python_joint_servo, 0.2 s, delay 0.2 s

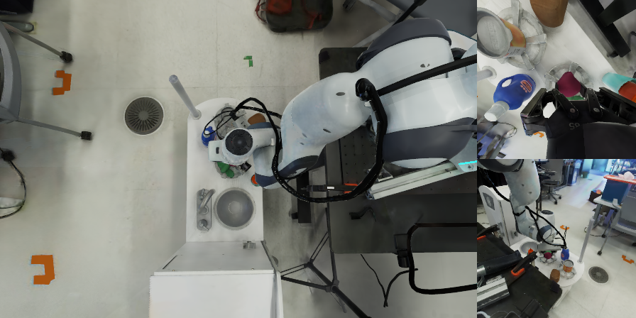R joints 2 82 0 -83 -8 169 -37, 606 37 50, 6 -1 -100, -73 68 -5, 53. Camera 581 166 1035, 0 -13 -99, -100 -3 0
arm.servo_j([0.036, 1.423, 0.006, -1.452, -0.133, 2.945, -0.652])
arm.gripper.move(0.053)

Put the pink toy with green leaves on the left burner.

arm.servo_j([0.019, 1.449, 0.028, -1.399, -0.136, 2.920, -0.677])
arm.gripper.move(0.018)
